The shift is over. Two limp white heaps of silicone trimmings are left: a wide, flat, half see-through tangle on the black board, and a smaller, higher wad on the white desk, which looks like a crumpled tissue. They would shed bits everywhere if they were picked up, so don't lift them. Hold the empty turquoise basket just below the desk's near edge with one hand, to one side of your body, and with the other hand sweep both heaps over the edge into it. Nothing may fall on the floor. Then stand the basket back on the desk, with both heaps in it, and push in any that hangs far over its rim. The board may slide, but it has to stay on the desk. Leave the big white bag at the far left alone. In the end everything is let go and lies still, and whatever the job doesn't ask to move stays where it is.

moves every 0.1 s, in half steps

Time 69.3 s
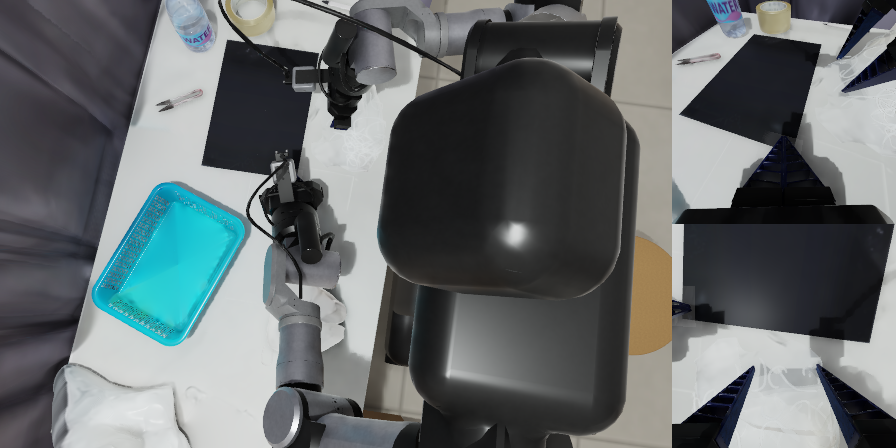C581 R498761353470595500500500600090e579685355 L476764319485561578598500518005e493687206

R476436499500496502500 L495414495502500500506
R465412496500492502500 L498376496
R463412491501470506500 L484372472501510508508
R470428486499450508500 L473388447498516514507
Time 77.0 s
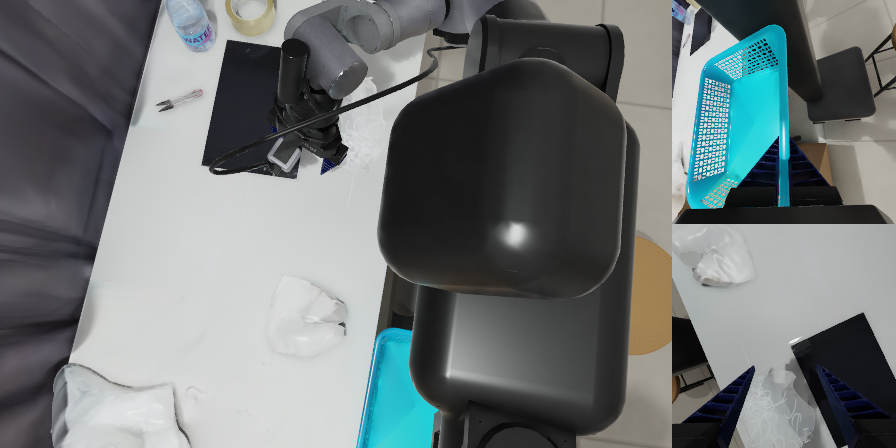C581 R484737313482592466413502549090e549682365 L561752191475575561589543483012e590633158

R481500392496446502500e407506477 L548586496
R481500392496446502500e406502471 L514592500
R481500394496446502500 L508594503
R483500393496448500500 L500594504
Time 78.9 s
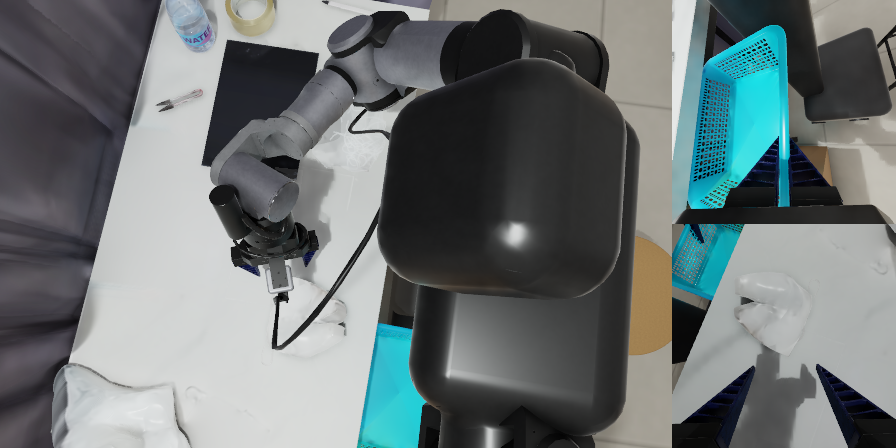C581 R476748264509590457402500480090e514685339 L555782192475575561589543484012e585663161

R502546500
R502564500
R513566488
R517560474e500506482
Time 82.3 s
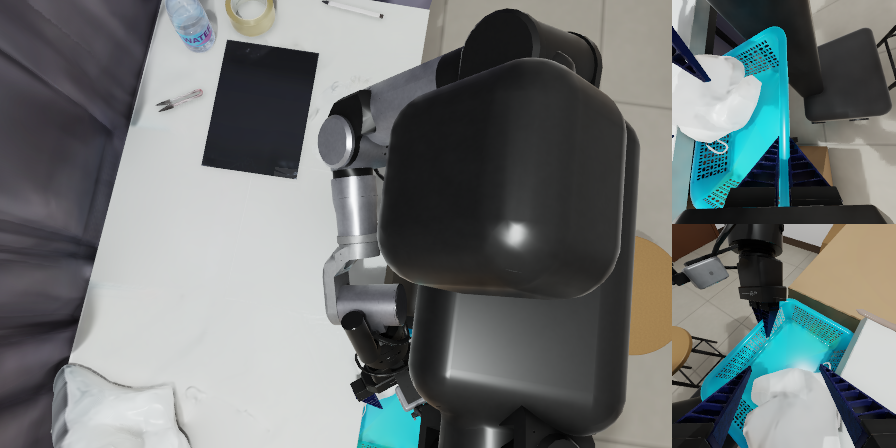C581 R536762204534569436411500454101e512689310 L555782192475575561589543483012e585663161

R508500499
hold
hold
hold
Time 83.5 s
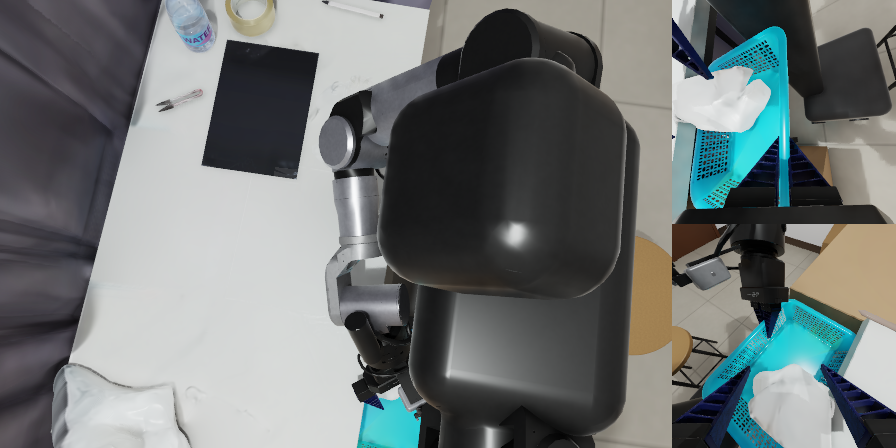C581 R536762204534569436412500453103e512690309 L555782192475575561589543483012e585663161

hold
hold
hold
hold
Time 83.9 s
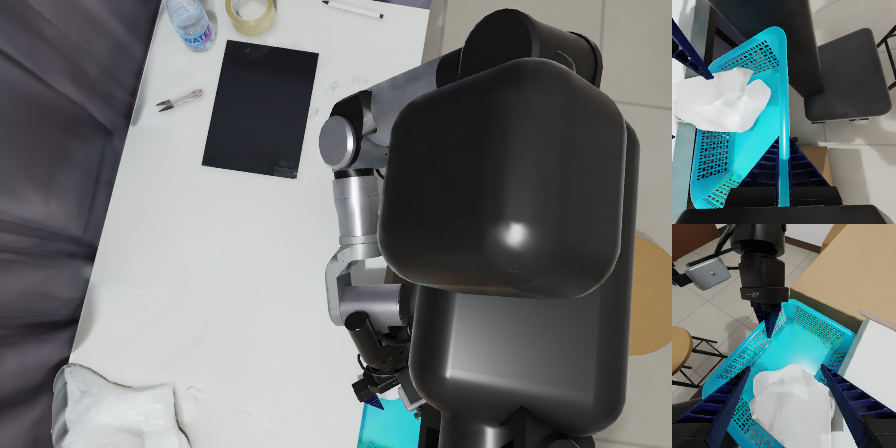C581 R536762204534569436412500453103e512690309 L555782192475575561589543483012e585663161

hold
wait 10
R491486505
R479474509
R451448524
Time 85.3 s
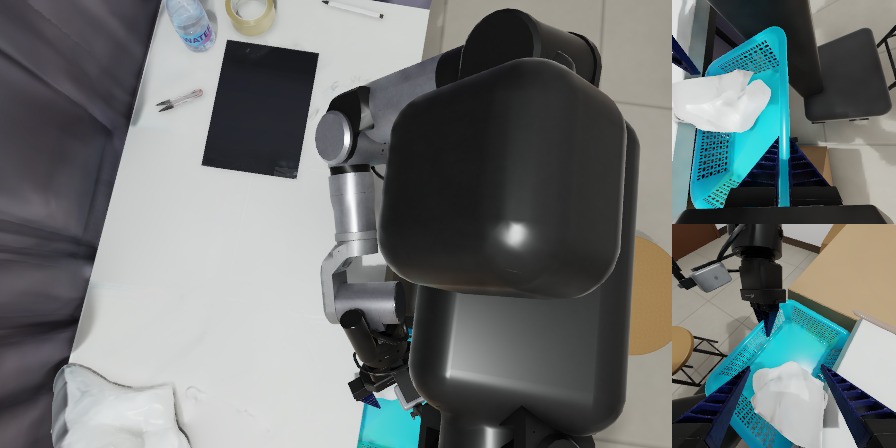C581 R533759206534569436412501453103e510688313 L555782192475575561589543483012e585663161

R430430541500502500500
R414438573504512503500
R417456599511520505500
R421468614513522504500
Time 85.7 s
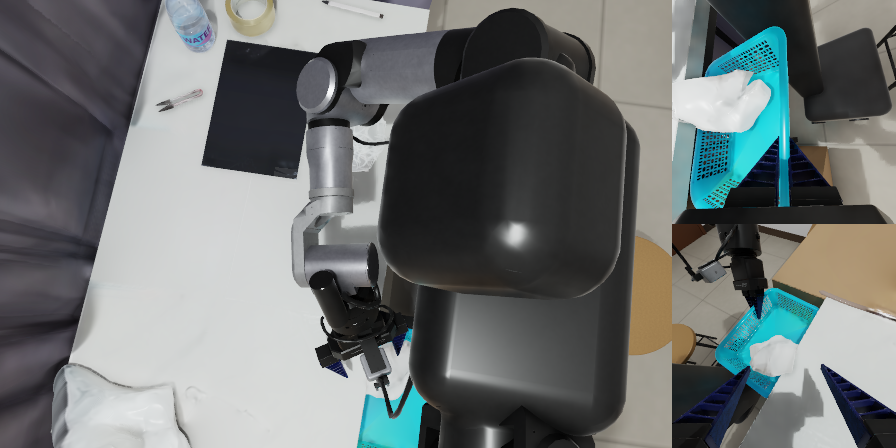C581 R517749222526573437407502463103e504680328 L555782192475575561589543483012e585663161

R423468612511520505500
R421470614511522505500e512462597
R423470612510522503500e519462592
R430472615510524503500
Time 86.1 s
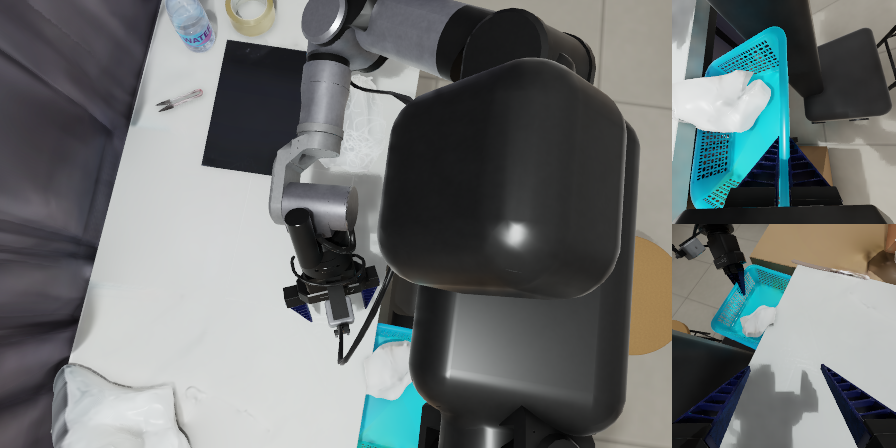C581 R501743246514579441402501479103e506671348 L555782192475575561589543483012e585663161

R428472618513524504500
R445476626512524503500
R452478631513524504500
R474482634512530501500
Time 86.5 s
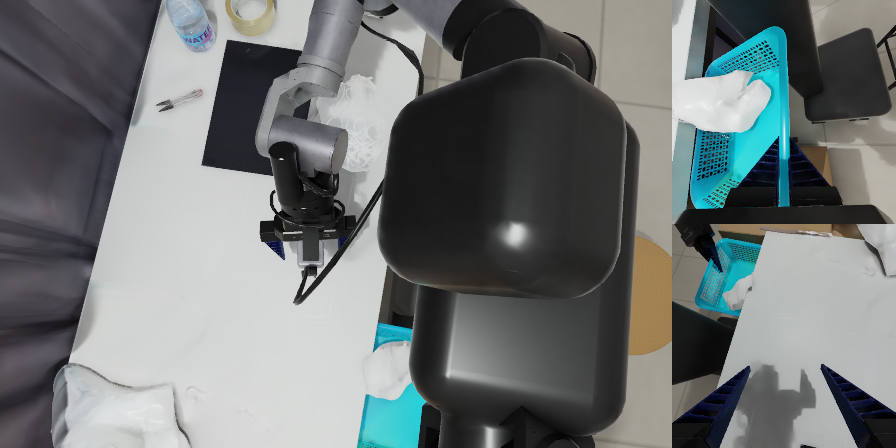C581 R489739273502585447400500497103e514659365 L555782192475575561589543483012e585663161

R489484636510536497500e582450579
R511490636509536495500e596448573
R525494636509536495500
R536496633507536495500
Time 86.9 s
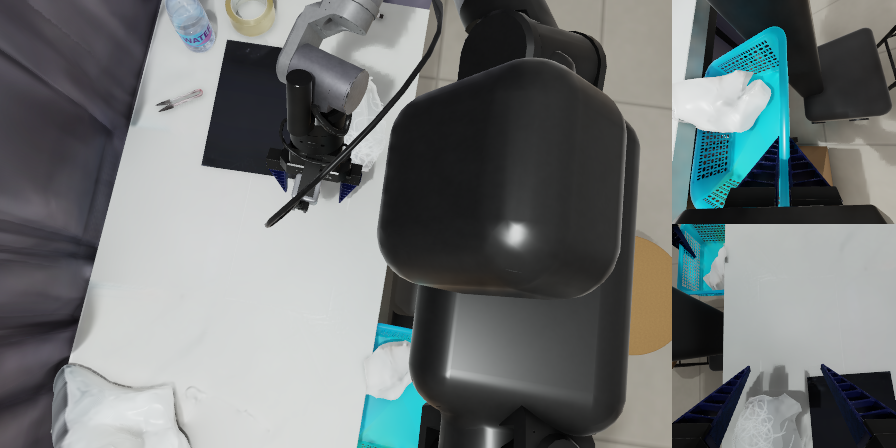C581 R491737302491589454403502523103e532646379 L555782192475575561589543483012e585663161

R543498634509536495500
R545500634509536495500
R545498634510536497500
R545500638509536495500
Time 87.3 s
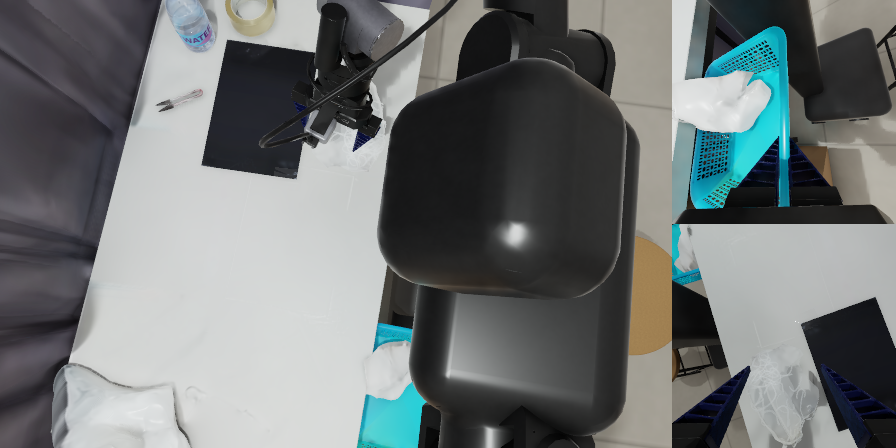C581 R499737330483592464412502547103e549628383 L555782192475575561589543483012e585663161

R547502635509536495500
R543502640509536495500
R545502639509536495500
R541514636510534497496
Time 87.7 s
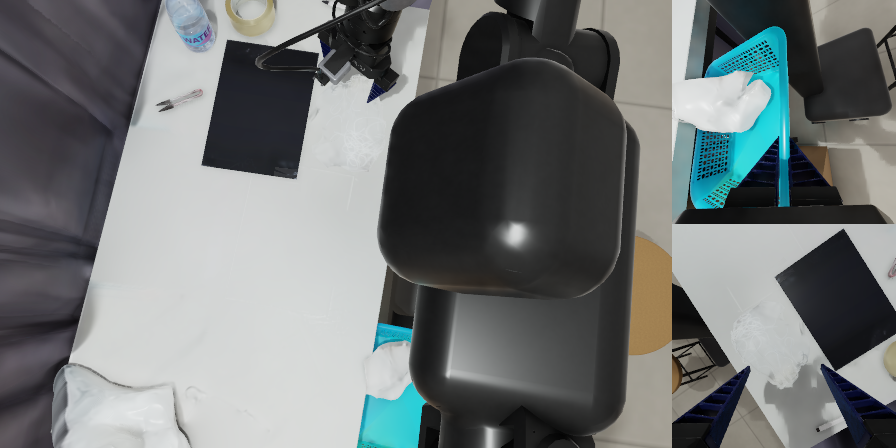C581 R508737357478594474426501567103e556614381 L555782192475575561589543483012e585663161

R542526630509530495500
R537538600506518497486
R525546571502506500488
R519540542500502498490
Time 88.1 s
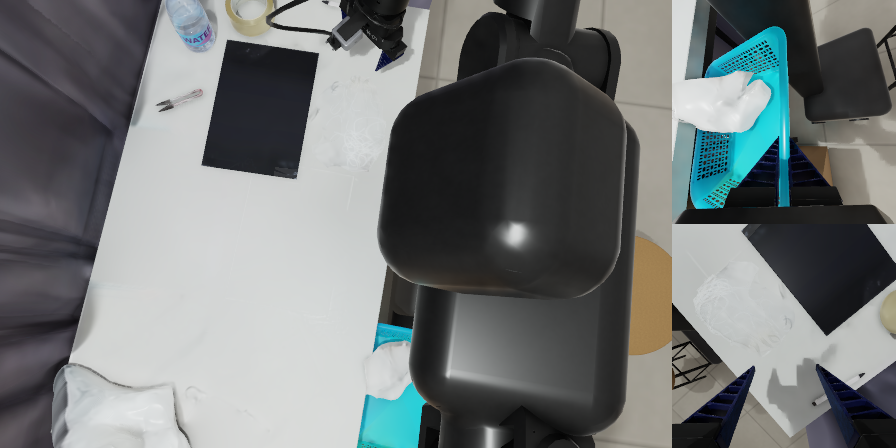C581 R514744374477595479433500574089e557616381 L555782192475575561589543483012e585663161

R509524527500502500495
R501508512
R501502506
hold
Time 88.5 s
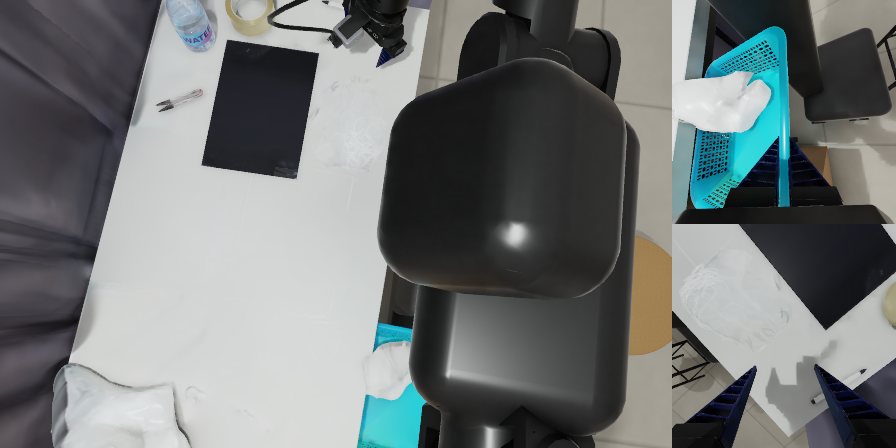C581 R515747377478596481433499575085e556618382 L555782192475575561589543483012e585663161

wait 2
R502510504502502500500
R505520507502504498500
R511544511501508496500
R514562516503510496500
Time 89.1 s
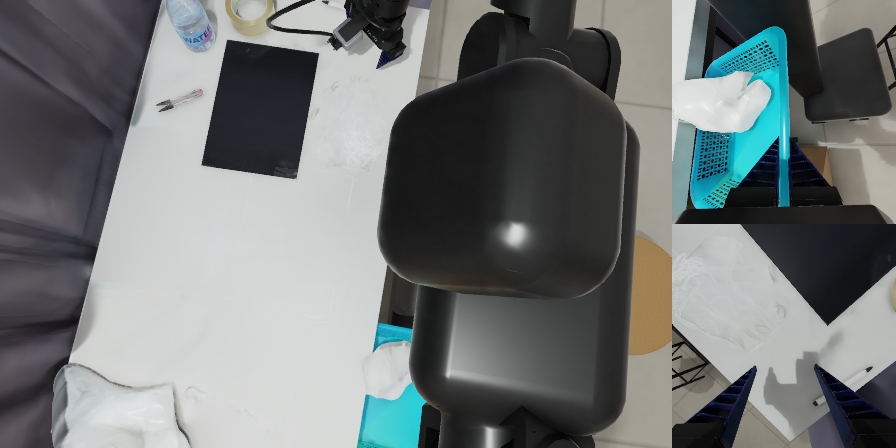C581 R516753379479596483436499577085e555623383 L555782192475575561589543483012e585663161

R507564491502498498500
R498556466502484498500
R483530428500472500500
R478510402498464500500
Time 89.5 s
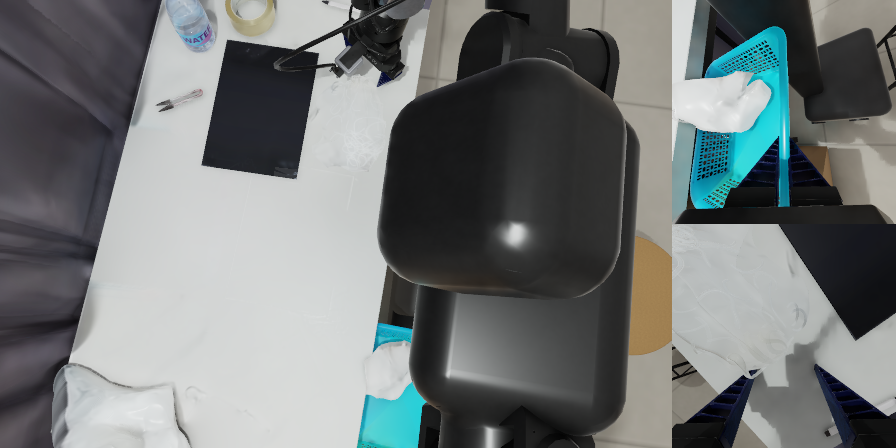C581 R515763370482597482427499568085e552632384 L555782192475575561589543483012e585663161

R476500386496462500500
R476500386496464500500
R472498387496468502500
R471498383494470503500e487550496
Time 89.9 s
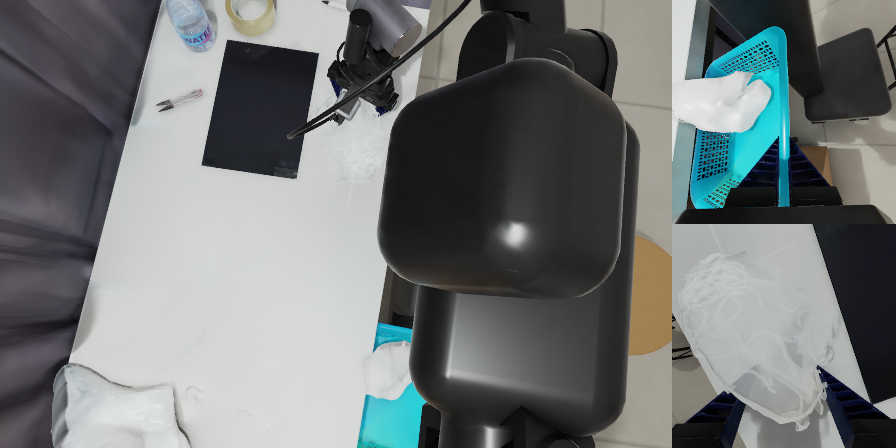C581 R511763349487597478412500548085e548639383 L555782192475575561589543483012e585663161

R470498375490470503500e483558494
R474498384492474503500
R474498388494476501500
R471496377490474501500
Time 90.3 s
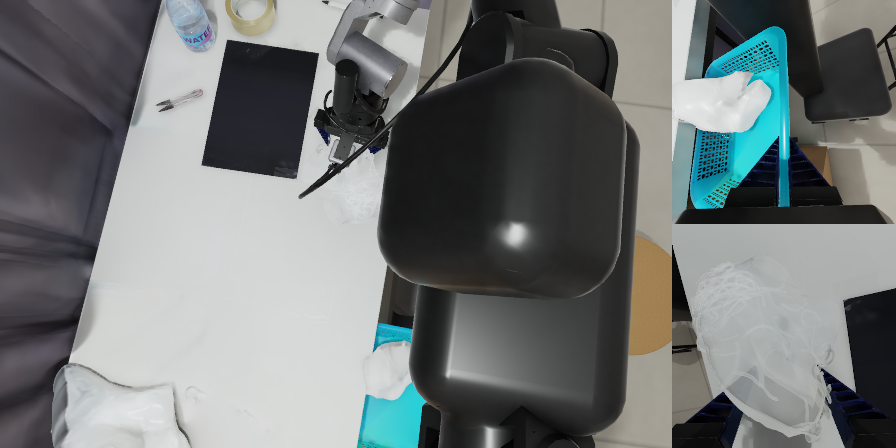C581 R506764326492595471405501530085e542651381 L555782192475575561589543483012e585663161

R466498391492478503500
R468498391492480503500
R470498391490482503500
R471498393490484503500
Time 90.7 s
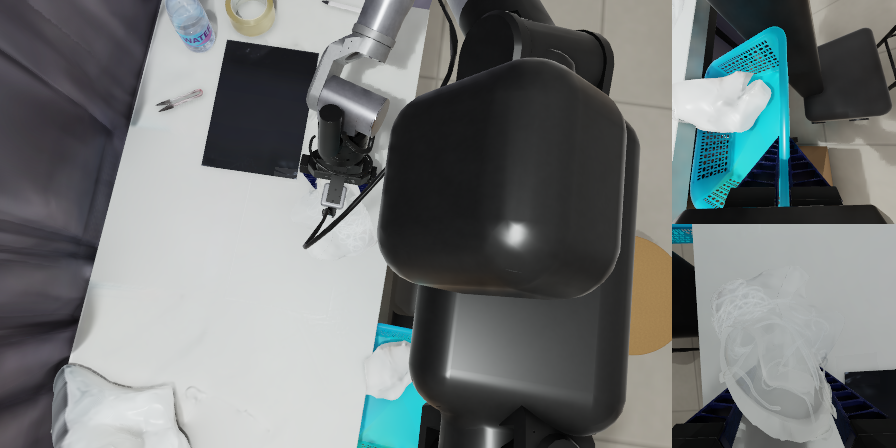C581 R501764304495593465401501517085e533663374 L555782192475575561589543483012e585663161

R473500395492486501500e460562451
R475500394492486501500e459560445
R475500392490486501500
R477500394490484501500
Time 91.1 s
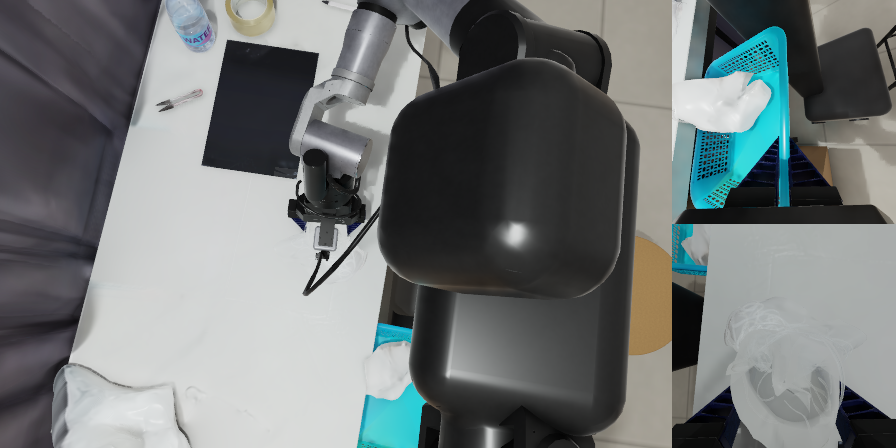C581 R496764282498591458400501506085e524674363 L555782192475575561589543483012e585663161

R481500394490482499500
R485500393488480499500
R489500393486478500500e467534431
R493500392484478498500e473532429
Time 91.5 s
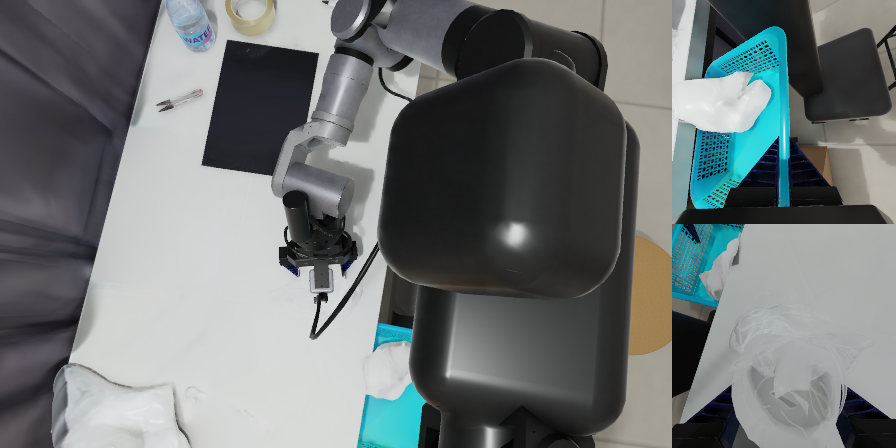C581 R494764260506586450401501490085e516681349 L555782192475575561589543483012e585663161

R499500391481478496500
R501500393482478498500
R513500396483478496500
R523500396483478494500
